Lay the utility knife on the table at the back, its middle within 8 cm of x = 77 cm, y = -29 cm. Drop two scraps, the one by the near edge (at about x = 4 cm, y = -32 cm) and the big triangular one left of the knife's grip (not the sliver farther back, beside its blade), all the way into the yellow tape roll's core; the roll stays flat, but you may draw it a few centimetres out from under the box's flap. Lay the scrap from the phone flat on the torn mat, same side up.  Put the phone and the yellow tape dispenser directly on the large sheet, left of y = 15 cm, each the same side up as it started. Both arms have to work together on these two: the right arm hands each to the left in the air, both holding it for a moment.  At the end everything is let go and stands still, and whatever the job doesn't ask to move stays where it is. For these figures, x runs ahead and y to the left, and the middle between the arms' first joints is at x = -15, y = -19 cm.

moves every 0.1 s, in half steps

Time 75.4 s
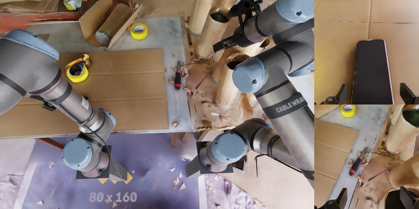C563 R561632380481587546592500538088 L365721367557582507512500401088

L546504532489504507500
L567504544484506510500
L591506553480508512500
L615508562475510515500
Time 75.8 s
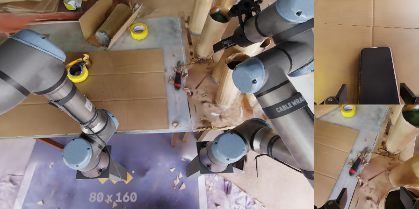C563 R561632380481587546592500538088 L372722372555584500510494401088

L638508568474510520500
L660510570473510524500
L679508568473510527500
L700508561475510531500
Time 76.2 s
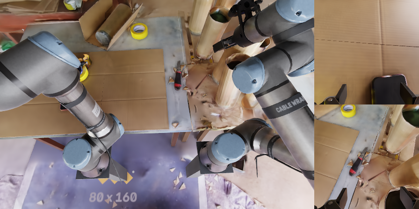C563 R561632380481587546592500538088 L390723380547588488507483402088

L719508554477510535500
L735508541480510538500
L750506525486508540500
L760504507490508541500
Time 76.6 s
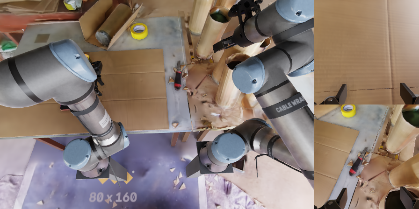C563 R561632380481587546592500538088 L418724386532592478506475403088

L702502499495504532500
L707500482500504531500
L713500466503504531500
L732498446508504532500
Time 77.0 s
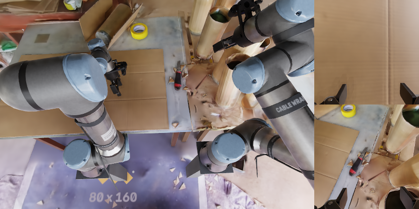C563 R561632380481587546592500538088 L444724384519595476507474404088

L747496424512502533500
L692496434511502524500
L691494420514500521500
L688492405516500518500
